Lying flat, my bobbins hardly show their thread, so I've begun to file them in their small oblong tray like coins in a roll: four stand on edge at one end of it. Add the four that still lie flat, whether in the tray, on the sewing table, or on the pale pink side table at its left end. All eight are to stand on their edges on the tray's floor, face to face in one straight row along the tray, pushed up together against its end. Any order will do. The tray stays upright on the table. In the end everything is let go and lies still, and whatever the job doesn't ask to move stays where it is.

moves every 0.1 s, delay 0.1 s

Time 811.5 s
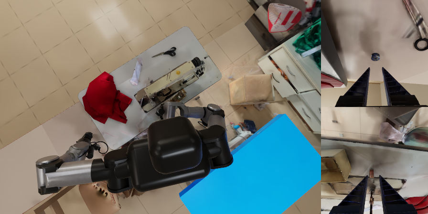C584 R504781274488598513425500433029e579720256 L359789222468591525439500421035e387660194

R501501501
hold
hold
hold
R500500501500500500482
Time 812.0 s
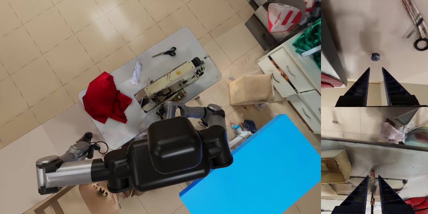C584 R504782274488598513425500434026e580720256 L359789222468591525439500421035e387660194

R500500501500500500482
R500500501500500500491
hold
hold
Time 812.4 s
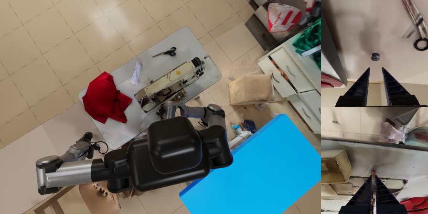C584 R504782274488598513425500434011e580720256 L359789222468591525439500421035e387660194

hold
R501493501
R503485501
R512472506502499499500
R522462510503499497500
R533469517504499497500
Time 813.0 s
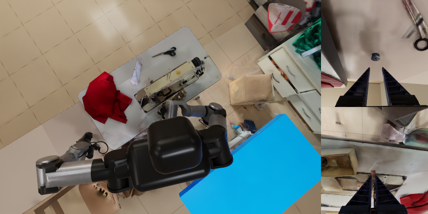C584 R508774275490599514425502433011e583718258 L359789222468591525439500421035e387660194

R540479521505499497500
R547494523505499495500
R546504523504499495500e541474500
R536507517502500497500e533476500
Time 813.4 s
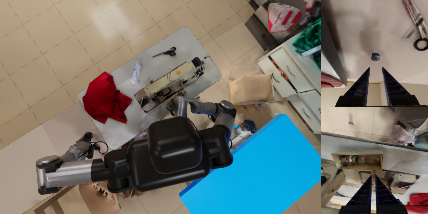C584 R525768284495598521427511433011e594711260 L359789222468591525439500421035e387660194

R525505511502499498500
R512503504
R504501501
hold
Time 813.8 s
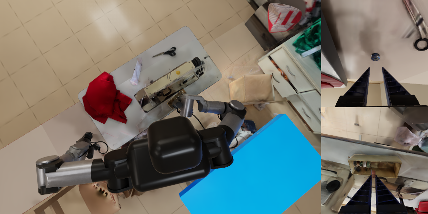C584 R534769288498597523428514432011e602705259 L359789222468591525439500421035e387660194

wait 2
R500506500503500496500
R500513501506500493500
R500523498506500492500
R502528500506500492500
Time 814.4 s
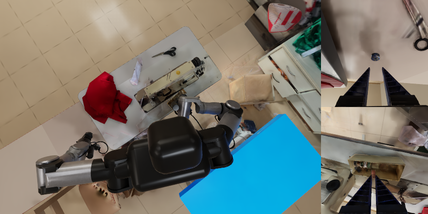C584 R534773289504596529429523434011e599708259 L359789222468591525439500421035e387660194

R503522499503499495500
R504514500
R504507502
R503504501
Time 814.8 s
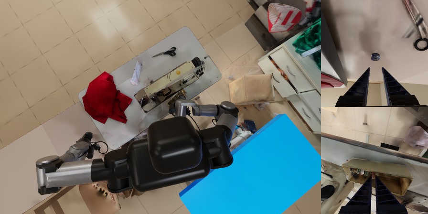C584 R535780290509594533431529434011e597711258 L359789222468591525439500421035e387660194

R502502500
R501501500e501497504
Re501497504
hold
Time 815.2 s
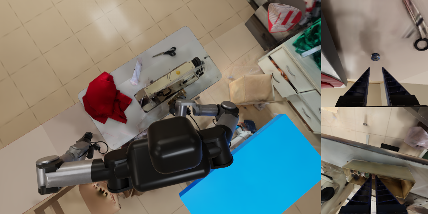C584 R535780290509594533431529434011e597710259 L359789222468591525439500421035e387660194

hold
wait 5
R500500500500501500506
R500500500500501500506
R500498500
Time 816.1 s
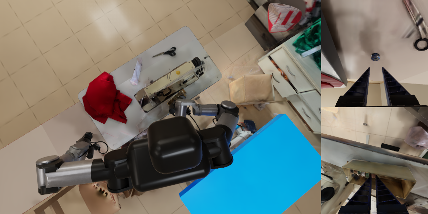C584 R536781290509594533430530435013e597710259 L359789222468591525439500421035e387660194

R500495500
R499487500499500501500
R499479501499500502500
R497476502493500509500
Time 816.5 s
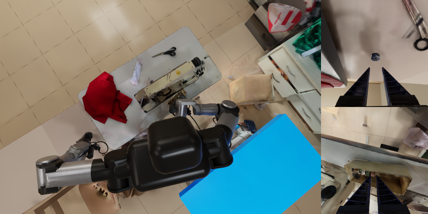C584 R536777289509595531430528434016e598708260 L359789222468591525439500421035e387660194

R496476500486500516500
R498481505488501514500
R498488505491501511500
R500495502496501506500
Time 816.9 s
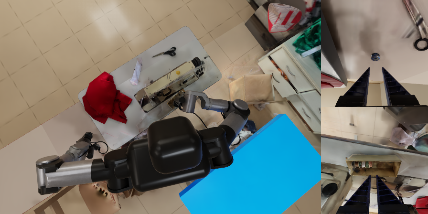C584 R534770289491598515428504431016e606701260 L359789222468591525439500421035e387660194

R503498503
hold
hold
hold
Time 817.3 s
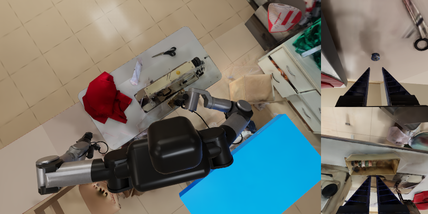C584 R534769290488598513427500431016e609699259 L359789222468591525439500421035e387661194

L502504499
L503509499
L505514498
L504516498
L503512498
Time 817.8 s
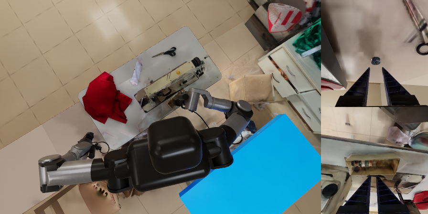C584 R534769290488598513427500431016e609699259 L360793222468591525439500420035e387664194

L501507500
L500502500
L501501501
hold
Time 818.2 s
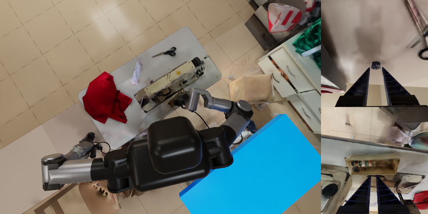C584 R534769290488598513427500431016e609699259 L361795221468591525439500421035e387666195

hold
L501502500
L501504500
L501505500
L501504500
L500503500
hold
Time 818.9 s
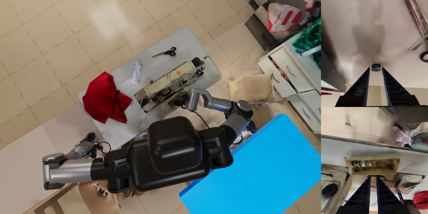C584 R534769290488598513427500431016e609699259 L361797221468591525439500420035e387668195

hold
hold
hold
L501500500500500499487
L501500500500500499487
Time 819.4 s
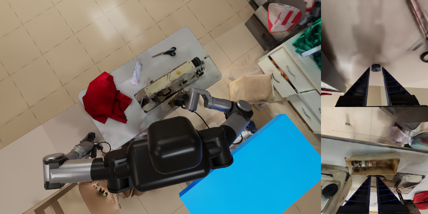C584 R534769290488598513427500431016e609699259 L361797221468591525439500420032e387668195

L499500500500500500493
hold
hold
hold
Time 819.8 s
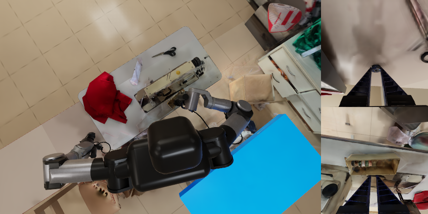C584 R534769290488598513427500431016e609699259 L361797221468591525439501420026e387667195

L504493501500500499506
L507485502500499498500
L523477508501495492500
L541474513501491486500
L553475519501489483500
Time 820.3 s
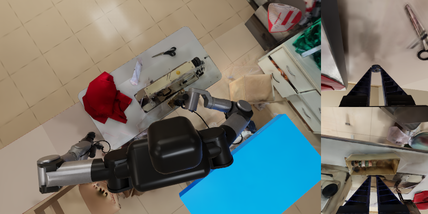C584 R534769290488598513427500431016e609699259 L367790223474594523444505417026e387660194

L558477521502488482500
L561481522503488481500
L561483521502489481500
L561486522502489480500
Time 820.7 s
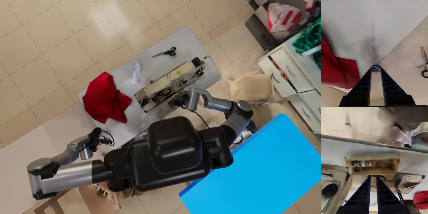C584 R534769290488598513427500431016e609699259 L390782230495597522464519408026e388651193

L560489523502488481500
L560492522502488481500
L562494523502489481500
L561497523502489481500
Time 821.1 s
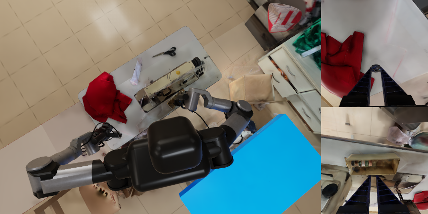C584 R534769290488598513427500431016e609699259 L415778238518595525488527405026e387652195

L561498523502489480500
L560499522501489481500
L559499523501488481500e499536501
L560500524501488481500e501543497
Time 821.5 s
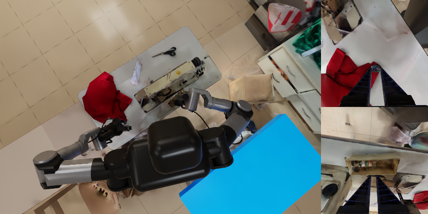C584 R534769290488598513427500431016e609699259 L441777248539586532513529405026e387662199

L558501523501487481500
L557500526501488481500
L556501525501488482500
L556501526501488482500
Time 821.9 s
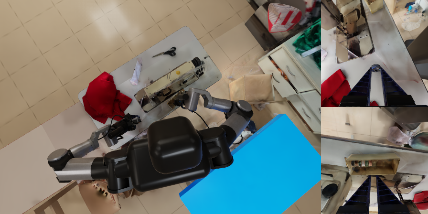C584 R534769290488598513427500431016e609699259 L466777258555573541537523410026e389681197

L557502525501487481500
L555502526501488482500
L555502524500488481500
L550504523501488483500
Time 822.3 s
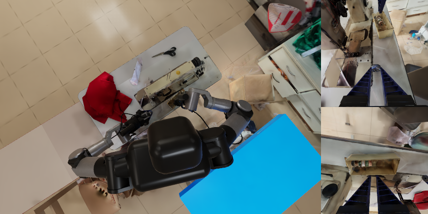C584 R534769290488598513427500431016e609699259 L490777268565556552557511419026e401704194

L544508520500489485500e547542487
L526513512500494491500
L510515505500497497500
L501513501
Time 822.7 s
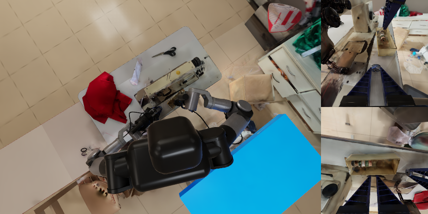C584 R534769290488598513427500431016e609699259 L505780275567543561567500426026e416719190

L502505500
L500502500
hold
hold
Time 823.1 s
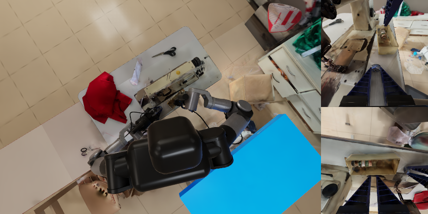C584 R534769290488598513427500431016e609699259 L505782275566543561568500427026e417720190

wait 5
L500501499500500500514
L499501499500500500509
L500493500
L500485501
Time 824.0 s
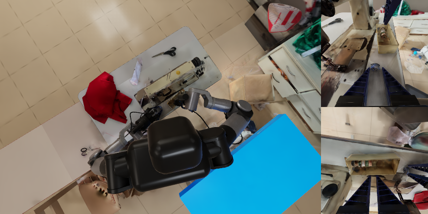C584 R534769290488598513427500431016e609699259 L505783275566544561568500427035e417719190

L492478494500503503500
L484474487500505506500
L469481475501510513500
L458490465502514518500
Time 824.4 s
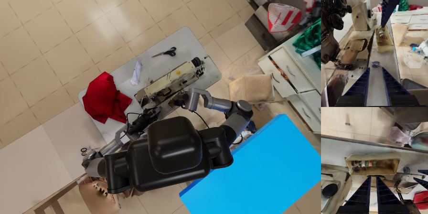C584 R534769290488598513427500431016e609699259 L499776270566550557563505423035e409712189

L452497459501516520500
L454497458501516520500
L453500459501516520500
L453501458501516520500
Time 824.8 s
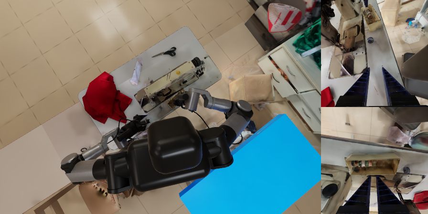C584 R534769290488598513427500431016e609699259 L479775254559568544540523411035e394691189

L452501459501515520500
L452501457500515520500
L453501457499515521500
L453501458500515521500
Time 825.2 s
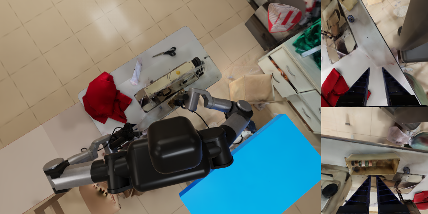C584 R534769290488598513427500431016e609699259 L457777237544583533510532406035e388671188

L453501458500515519500
L451501456499515520500
L451502457500515521500
L453503457500514520500
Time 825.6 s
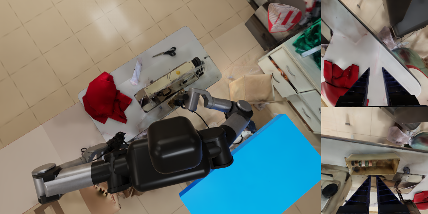C584 R534769290488598513427500431016e609699259 L436777220523594527477532408035e388657186

L452506454499514520500
L451508455499514520500
L451512455499514520500
L451515456499515520500
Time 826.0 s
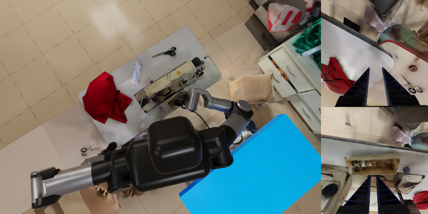C584 R534769290488598513427500431016e609699259 L415780204499597526450522416035e389653183

L452518457500514520500
L453521458500514520500e509525467
L466518467499510515500e510520472
L474512477500506511500
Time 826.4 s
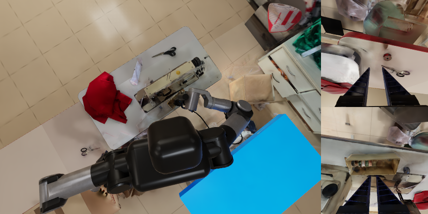C584 R534769290488598513427500431016e609699259 L396787188478593529429505429035e391661174

L488505492501504505500
L497502496
hold
hold
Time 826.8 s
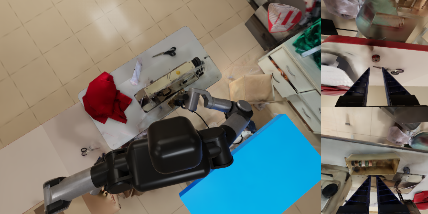C584 R534769290488598513427500431016e608699259 L391789184473591531426500433035e392664170

R490500495500501500519
R480500490500501500519
R460503479499500500510
R448506473
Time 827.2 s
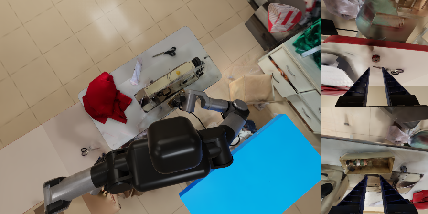C584 R528769287488598514426500433034e603703260 L391790184473591531426500433035e392664170

R444513470499500501500
R448520472
R466525480
R482525489e480517485
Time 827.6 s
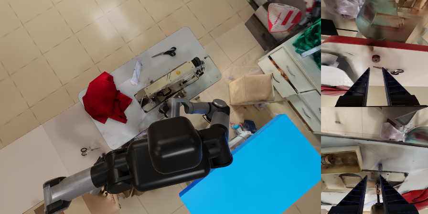C584 R507775277487598513425499434034e584715262 L391790184473591530426500433035e392664170

R495519496e491513485
R498512495
R500505500
R500502499
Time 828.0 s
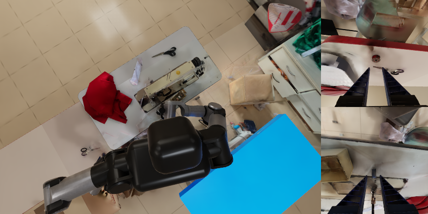C584 R504781275488598513425499434034e580719258 L391790184473591530426500433035e392664170

hold
hold
R500501499500500499474
R500501500500501499474
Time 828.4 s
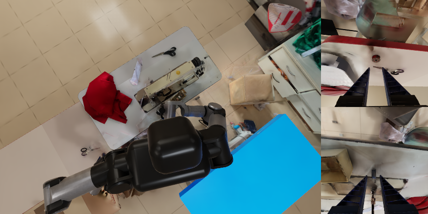C584 R504782275488598513425499434028e580719257 L391790184473591530426500433035e392664170

R499500500500500500486
hold
hold
hold
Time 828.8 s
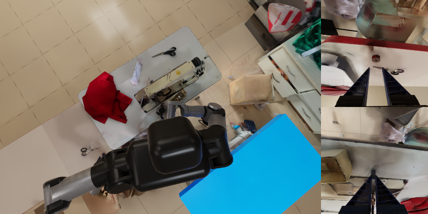C584 R504782275488598513425500434010e580719258 L391790184473591530426500433035e392664170

R501493501
R502487501
R511473506502500499500
R520464509504500498500
R529468515505499497500
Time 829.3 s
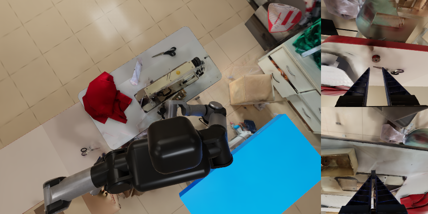C584 R508774275490599514425502433010e582717259 L391790184473591530426500433035e392664170

R536477517504499496500
R542491522504499496500
R543502523505499496500
R535507516503500496500
